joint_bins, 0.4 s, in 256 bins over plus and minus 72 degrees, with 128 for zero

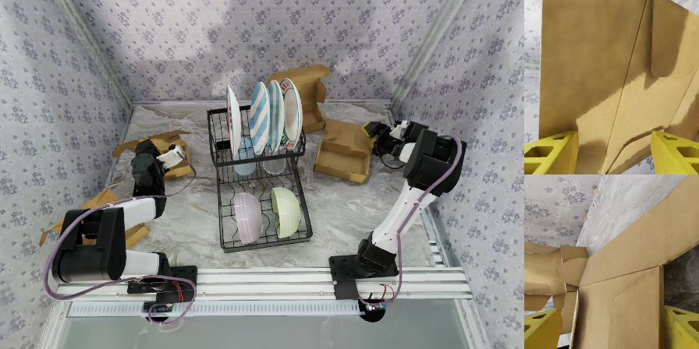R joints -30 119 62 18 -51 43, 470 -424 61, 80 43 -41, -23 -40 -89, 61. L joints -3 80 22 46 -14 73, 388 338 160, 95 23 -20, -14 -27 -95, 44. Camera -141 9 852, 50 -3 -86, -6 -100 -1

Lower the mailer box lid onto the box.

127 130 130 134 120 121 164 130 122 142 103 130 137 152
